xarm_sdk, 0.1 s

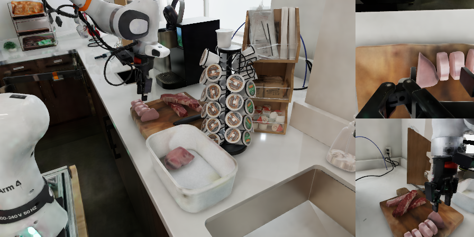R 412 290 137, -20 7 -98, 4 100 6, 62. Camera 199 -550 512, 34 80 -50, 90 -43 -8
arm.set_servo_cartesian([411.8, 290.1, 137.5, 176.4, -11.7, 178.4])
arm.set_gripper_position(599)

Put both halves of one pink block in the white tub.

arm.set_servo_cartesian([415.4, 329.4, 133.4, 178.9, -13.6, 175.8])
arm.set_gripper_position(601)
